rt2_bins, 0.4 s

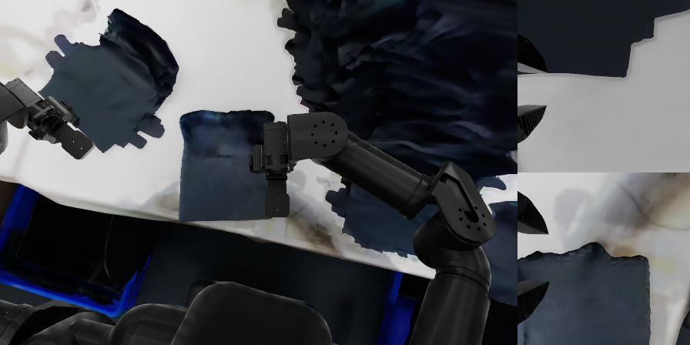R 403 30 45, 10 2 -99, -24 97 0, 50. L 387 544 47, 10 20 -98, -88 47 0, 36. Camera 161 6 992, 23 5 -97, 22 -98 0

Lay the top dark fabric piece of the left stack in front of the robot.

0 129 123 124 128 128 123 121 139 121 122 130 126 114 157
